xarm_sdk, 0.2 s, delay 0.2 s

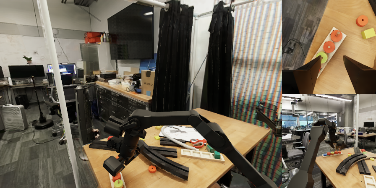R 443 293 85, 31 10 -95, 25 -97 -2, 47. Camera 29 552 519, 72 -64 -24, -67 -75 -1
arm.set_servo_cartesian([442.9, 293.0, 85.2, -178.8, -18.9, 13.9])
arm.set_gripper_position(466)

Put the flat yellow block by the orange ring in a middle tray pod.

arm.set_servo_cartesian([511.9, 227.0, 61.0, -178.3, -25.3, 25.7])
arm.set_gripper_position(468)
